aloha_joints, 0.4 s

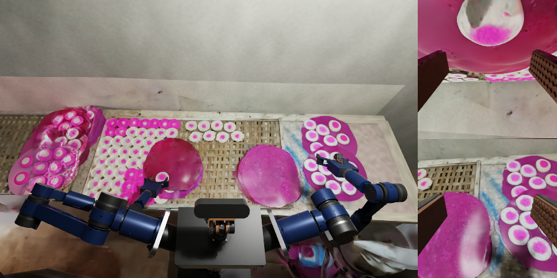R joints -100 80 149 -99 117 4, 318 -506 354, 76 3 -65, -2 -100 -7, 75. L joints 71 21 -145 36 71 64, 318 313 79, 73 -14 -67, 16 99 -2, 75. Camera -188 32 1352, 51 0 -86, 1 -100 0
[1.237, 0.374, -2.529, 0.623, 1.235, 1.124, 0.99, -1.750, 1.396, 2.608, -1.725, 2.034, 0.071, 1.00]

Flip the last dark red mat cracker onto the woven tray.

[1.265, 0.376, -2.520, 0.655, 1.235, 1.132, 1.00, -1.750, 1.396, 2.608, -1.725, 2.034, 0.071, 1.00]
